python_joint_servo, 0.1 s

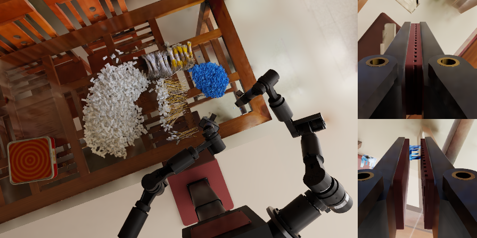R joints -69 63 104 -98 42 119 3, 485 -368 17, 0 0 -100, 35 -94 0, 8. L joints 2 115 -28 -30 -60 72 -28, 448 -173 32, 18 -22 -96, -76 -65 0, 0. Camera 376 44 1375, 10 -4 -99, -34 -94 0
right.servo_j([-1.199, 1.098, 1.807, -1.717, 0.734, 2.083, 0.060])
right.gripper.move(0.008)
left.servo_j([0.037, 2.009, -0.492, -0.532, -1.050, 1.252, -0.485])
left.gripper.move(0.000)

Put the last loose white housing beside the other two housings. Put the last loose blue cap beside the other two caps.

right.servo_j([-1.200, 1.099, 1.806, -1.716, 0.733, 2.081, 0.060])
right.gripper.move(0.021)
left.servo_j([0.035, 1.998, -0.417, -0.530, -1.115, 1.210, -0.478])
